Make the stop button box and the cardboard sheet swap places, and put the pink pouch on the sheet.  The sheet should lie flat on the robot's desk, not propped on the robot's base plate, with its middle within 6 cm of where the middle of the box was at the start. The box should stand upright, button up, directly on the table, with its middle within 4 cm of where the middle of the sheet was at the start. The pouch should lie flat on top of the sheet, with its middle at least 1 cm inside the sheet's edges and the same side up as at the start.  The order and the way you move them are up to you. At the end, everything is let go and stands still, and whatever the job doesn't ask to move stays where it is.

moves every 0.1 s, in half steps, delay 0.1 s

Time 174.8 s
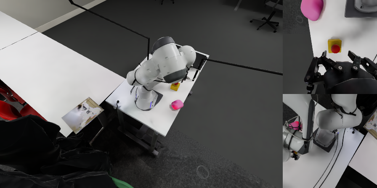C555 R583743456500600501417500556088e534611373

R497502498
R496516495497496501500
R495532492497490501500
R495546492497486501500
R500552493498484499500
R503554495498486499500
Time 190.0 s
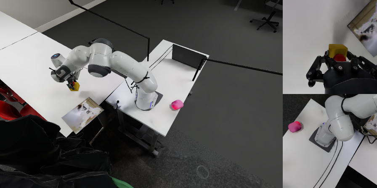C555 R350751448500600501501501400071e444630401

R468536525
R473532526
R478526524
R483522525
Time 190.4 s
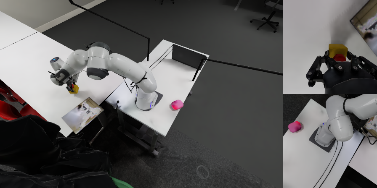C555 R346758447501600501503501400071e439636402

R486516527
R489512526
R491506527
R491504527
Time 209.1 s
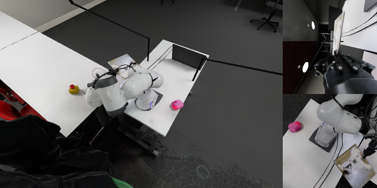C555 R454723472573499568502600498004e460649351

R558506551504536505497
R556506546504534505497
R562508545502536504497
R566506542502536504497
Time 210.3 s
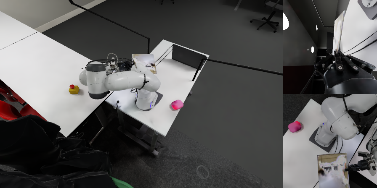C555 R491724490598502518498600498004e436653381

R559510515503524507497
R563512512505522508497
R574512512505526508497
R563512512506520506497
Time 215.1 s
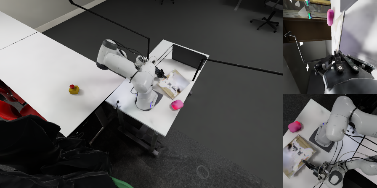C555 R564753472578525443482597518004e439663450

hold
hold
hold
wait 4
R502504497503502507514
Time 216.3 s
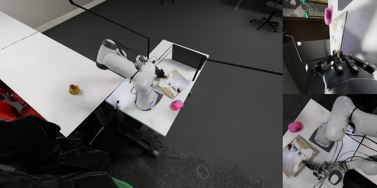C555 R564754473578530446479595522017e439662450

R502512485509502531508
R503506483508502533514
R503504483510502534508
R504502481510502534514
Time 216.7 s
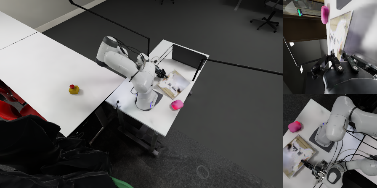C555 R565755473576541449470591527034e441656450

R504502481512500535508
R484504495509500531509
R465504507507500527500
R450506521506500525506
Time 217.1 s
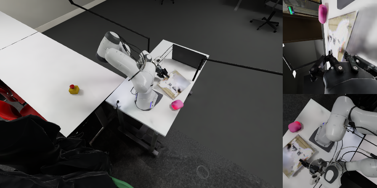C555 R566754472571552451460586533046e445647450

R442502530505500522500
R438486533509500524506
R437472534511500528500
R449444523515500537508
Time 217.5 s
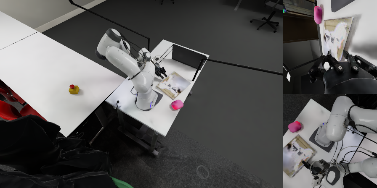C555 R560753477567560455454580537053e447639447

R463424508520500545505
R498430487519508546508
R524450475514514543505e597388475
R549468473509516538500
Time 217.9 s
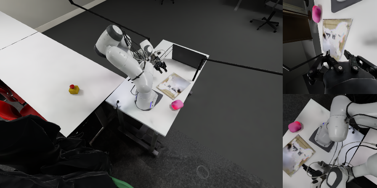C555 R559741481557573462444568547063e452627438

R540482484506512529500
R546484479506512525505
R551484470509512524505
R563478458509514524500
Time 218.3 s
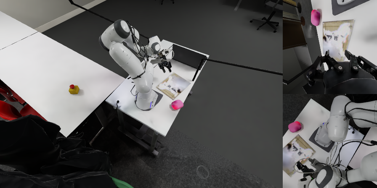C555 R566737476544582462441558556068e462618439

R549484469506510520500
R545490460508510521500
R543494451508510521500
R551492440510512522500
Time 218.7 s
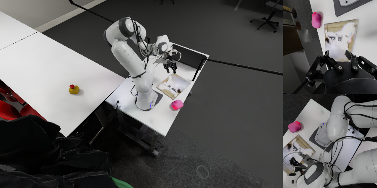C555 R574734469533587463442550565070e470613439

R540494454507508519500
R540498449510508518508
R539500444510508518508
R544498431512510519506
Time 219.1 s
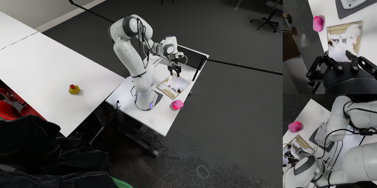C555 R579734460522591465444542572075e476609439

R537498450510506515500
R538500446511508513500
R537502443512508514500
R541500429512510514500
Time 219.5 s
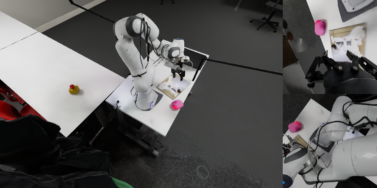C555 R583734449513594468447534578078e483606438

R536500445511506513500
R534502441511506513507
R531504437512508514507
R532504424512510514505
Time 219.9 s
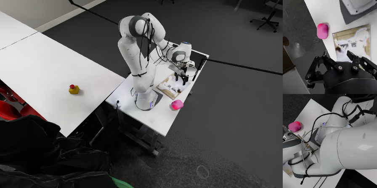C555 R586735439504596472451526583083e490604436

R529502440509506512500
R521506435511508513500
R515508432510508515500
R512510418511510516500
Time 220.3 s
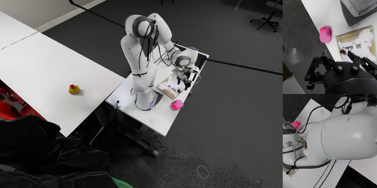C555 R588736428496597477457518588085e497602434

R512506435508506514500
R500512434510506515500
R490516435510508515500
R482520426511510516500
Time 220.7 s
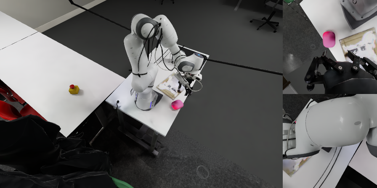C555 R587739418487598483463511592085e504600431

R489514442509506512500
R488522446507504511500
R489526453506502509500
R488530455505500508500
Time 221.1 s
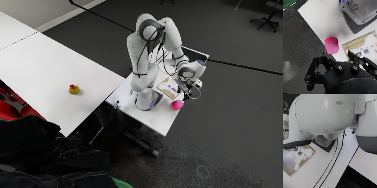C555 R582743409479597489469504595085e510599427

R494526459504500505500
R501526468
R507526476
R510524480502496497500
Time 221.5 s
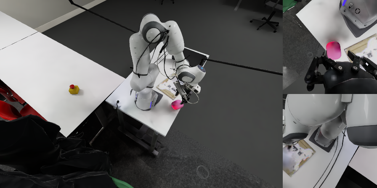C555 R578748405475596491472501596085e515599423

R512520484
R514516485
R514514485
R514514485
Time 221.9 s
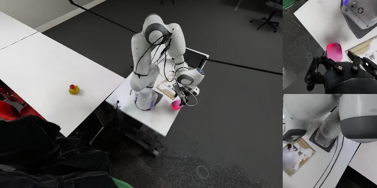C555 R576751404474596493471500596085e518599420

R514514485
R517510487
R521506489
R522500490
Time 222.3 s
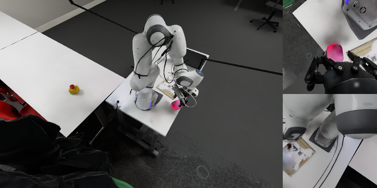C555 R575754403474596493471500596085e520599418

R522498490
R522496490
R522496490
R520496494
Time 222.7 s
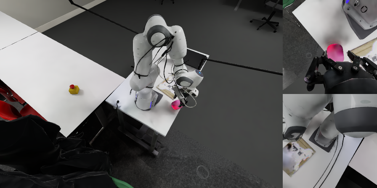C555 R575754402475597492471500596085e521599418

R515496498
R512496500
R508498502
R503500502
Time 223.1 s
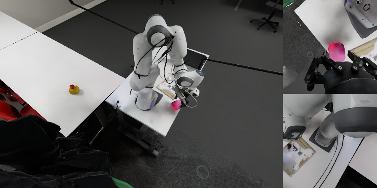C555 R577754401477597491470501595085e521599418

hold
hold
hold
hold
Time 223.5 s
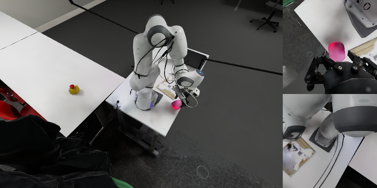C555 R578754402477597491470501595085e522599417

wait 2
R502504504501488503500
R505510508501474503500
R505516510502474501500
R504522512502478501500
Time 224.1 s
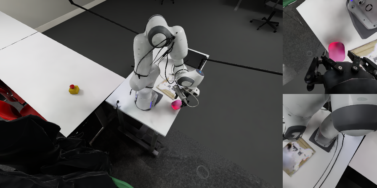C555 R578754402476597489464502593085e523599416

R503526507503486499500
R501530505503492499500
R501532505
R501532505
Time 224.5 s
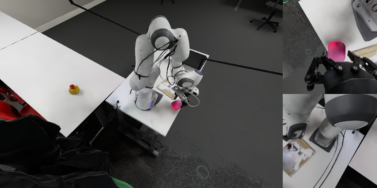C555 R578757402477596487456502590085e526599413

R503532507
R503532507
R501530505
R500530504
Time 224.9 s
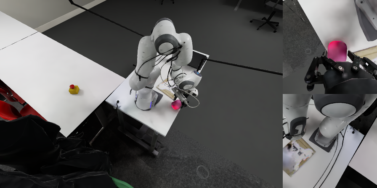C555 R579761403478597486455502589085e531601406

R499522502504502500460
R499514502504502500460
R500508500502502501460
R498506499502502501460
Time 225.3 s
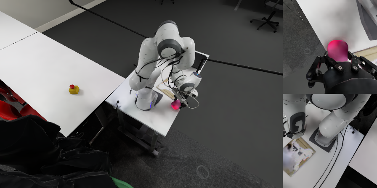C555 R579764403478597488456501590072e535602402

R498506499502502501460
R497504498502500501460
R496504500502500501460
R496504500
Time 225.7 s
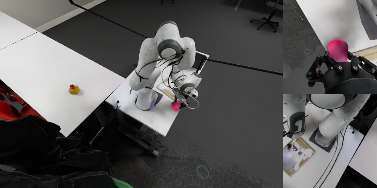C555 R579764403478597488457501590071e535602401

R496504500
R496502502
R496502502
R496478502
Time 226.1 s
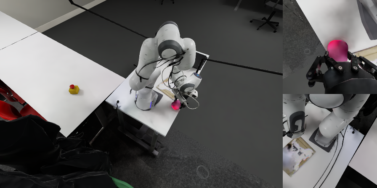C555 R579765403477597488457501590071e535602401

R496456502
R496434500
R494414491494496499490
R491426480489494498490
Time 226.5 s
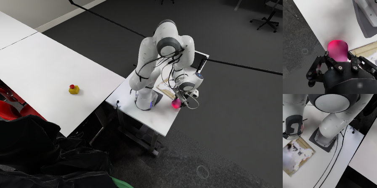C555 R580761405476597494459495591071e532601405

R488446481487494499490
R486466485487494499490
R485480491491496499490
R485484493495498501490
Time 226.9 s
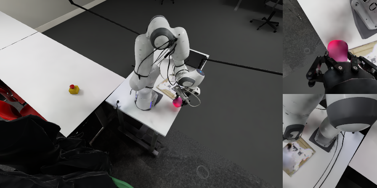C555 R580755404477597491457499590071e525599415

R489486495
R491486495
R497488493
R497492493
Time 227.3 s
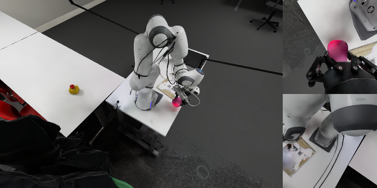C555 R579754404477597490457499590071e523599417

R499496495
hold
hold
R502504501
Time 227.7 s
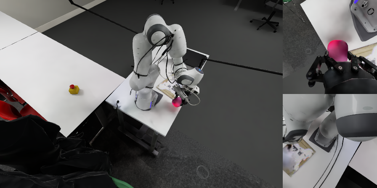C555 R578753403477597488456501590071e521599420

R502504501
R502504501
R501504503
R502504504
R502504504
R502502504
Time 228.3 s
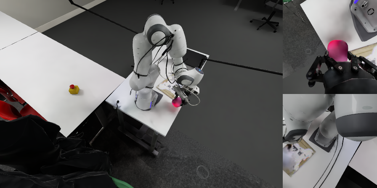C555 R578753403477597488456501590071e521599420

R503502502
R506500501
R506500501
R506500501
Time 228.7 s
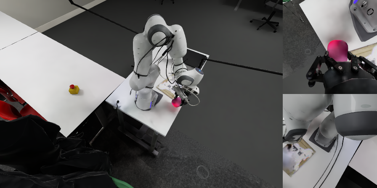C555 R578753403476597488457500590071e521599419

R504500500
hold
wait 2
R507494527498496499490
R512490557498494499490
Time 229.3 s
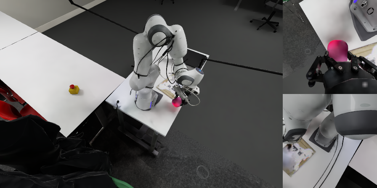C555 R578753403477597489456500590071e521599419

R515484584500492500490
R512482601500494500490
R507480605499494502490
R503480603497494501490
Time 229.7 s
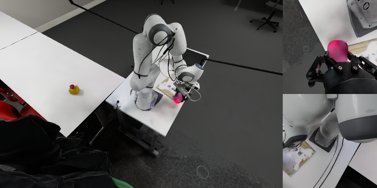C555 R581752414478597488451500587071e521599421

R499482602
R494486602496496502490
R491488600496496502490
R483494602498496503490
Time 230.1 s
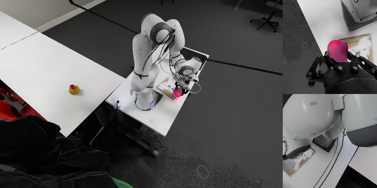C555 R583750429480597487446501584071e520599423

R476500602498496503490
R470506599498496503490
R470516596
R470522587498498503490
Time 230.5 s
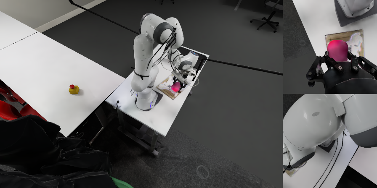C555 R581750443481597485443501582071e521600423

R475522572
R481532559
R485538545502502504490
R485540536
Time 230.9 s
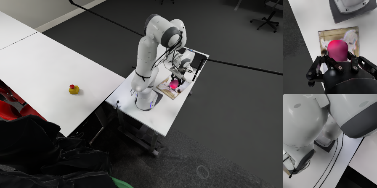C555 R580753453482597483440503580071e530601418

R486542527502504504490
R488538521501504505490
R490534517
R490524513
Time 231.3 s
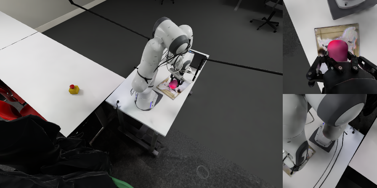C555 R579758456480597485440500580071e540604412

R492522509
R491520506
R492522505
R491524504
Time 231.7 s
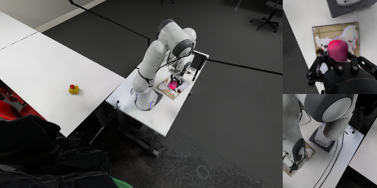C555 R579760457479597486441499580071e545606410

R492520502
R492514502
R493510503
R495506501
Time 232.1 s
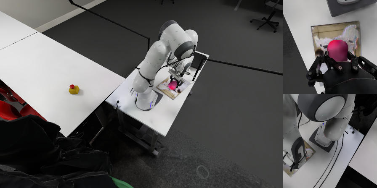C555 R579762457479597486441498580071e547607409

R495506501
R495506501
R495504501
R495502501
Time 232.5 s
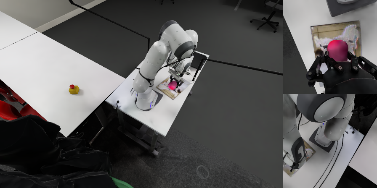C555 R578763457479597485441499581071e548608410

hold
hold
hold
hold
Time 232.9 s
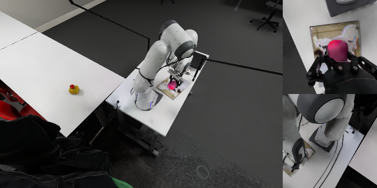C555 R578763457479597485441500581071e548608410

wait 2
R499500497501500498517
R499500497501500498517
R499500497500500500517
R499500495498500499511
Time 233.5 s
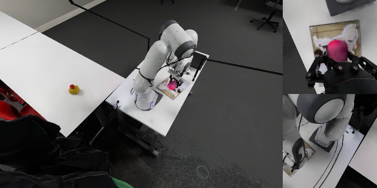C555 R578763458479597485441500581081e548608410

R499500495
R499500495
R498500496
hold
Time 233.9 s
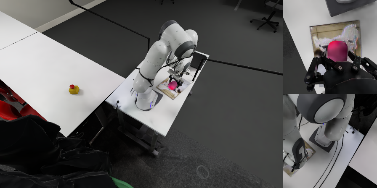C555 R578763457479597485441500581088e548608410

hold
hold
hold
hold
